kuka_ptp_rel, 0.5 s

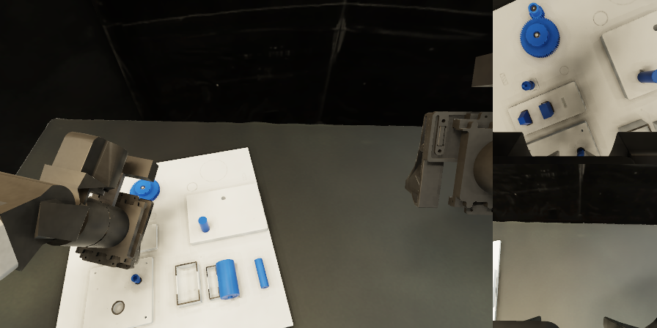R joints 1 72 70 -41 1 1, 336 -250 218, 73 -1 -68, -1 -100 0, 73. L joints -12 87 60 -44 -5 -1, 283 201 73, 33 1 -94, -17 -98 -7, 29. Camera 131 -18 539, 59 5 -80, 3 -100 -3

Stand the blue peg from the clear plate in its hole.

L: PTP_REL {A1 -6.03, A2 9.07, A3 10.66, A4 -0.75, A5 -2.22, A6 -6.24}
L: GRIP(28.5)
